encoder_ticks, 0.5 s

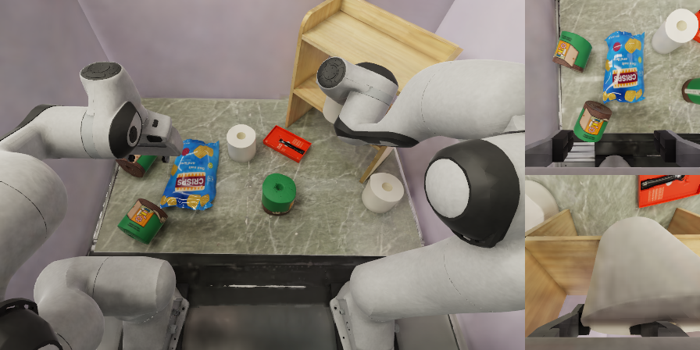R joints 5 -4 2 -135 -64 142 -34, 556 -292 321, 48 -50 -72, 72 70 -1, 33. L joints 0 -39 -1 -159 0 120 46, 326 303 315, -1 2 -100, -2 -100 -2, 78. Camera -102 18 952, 51 -3 -86, -1 -100 3
2110,2005,2066,517,1321,3660,1666,33,2051,1608,2038,236,2051,3416,2567,78

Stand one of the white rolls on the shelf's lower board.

2099,2037,2060,538,1280,3682,1691,28,2051,1608,2038,236,2051,3416,2567,78
